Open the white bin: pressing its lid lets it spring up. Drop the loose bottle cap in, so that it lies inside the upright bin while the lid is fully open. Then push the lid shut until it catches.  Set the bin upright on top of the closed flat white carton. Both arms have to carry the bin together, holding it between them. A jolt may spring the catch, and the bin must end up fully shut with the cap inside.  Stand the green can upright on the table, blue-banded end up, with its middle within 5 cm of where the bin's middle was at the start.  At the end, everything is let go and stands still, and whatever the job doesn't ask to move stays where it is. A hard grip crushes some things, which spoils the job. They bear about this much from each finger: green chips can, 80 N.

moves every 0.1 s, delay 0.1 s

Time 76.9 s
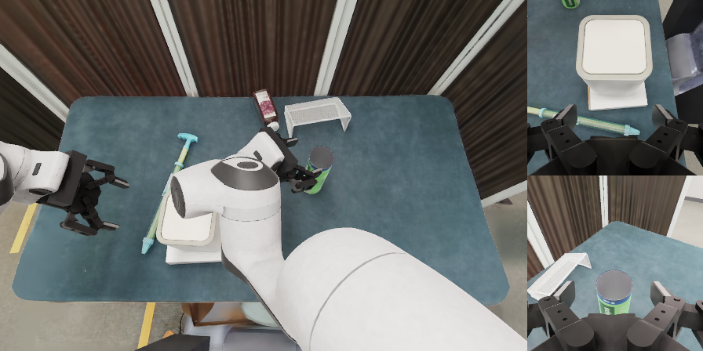C568 R523651323570552549557501418085e539552212 L419650292548588498496500400085e434549192

hold
hold
hold
hold
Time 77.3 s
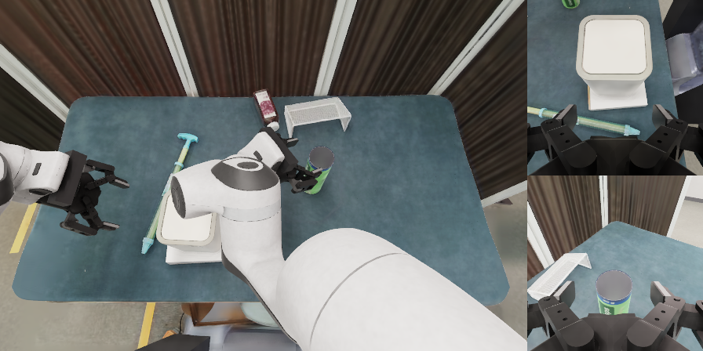C568 R523651323570552549557501418085e539552212 L419650292548588498496500400085e434549192

hold
hold
hold
hold
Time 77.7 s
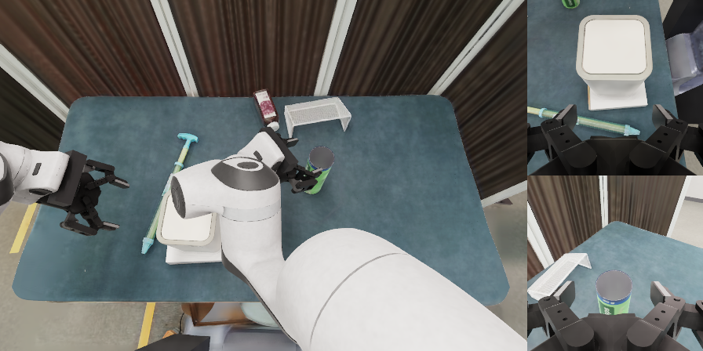C568 R523651323570552549557501418085e539552212 L419650292548588498496500400085e434549192

done
